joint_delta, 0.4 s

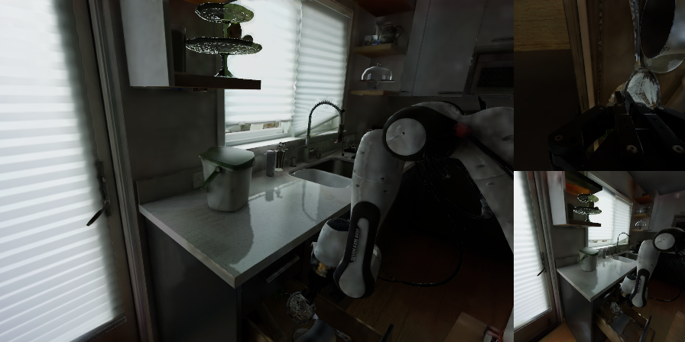R joints 7 36 -6 -142 -17 191 15, 489 31 -215, 22 0 -98, -8 100 -2, 7. Camera 55 616 471, 76 -59 -29, -61 -79 2

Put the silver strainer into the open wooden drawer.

R520559485542507534497493
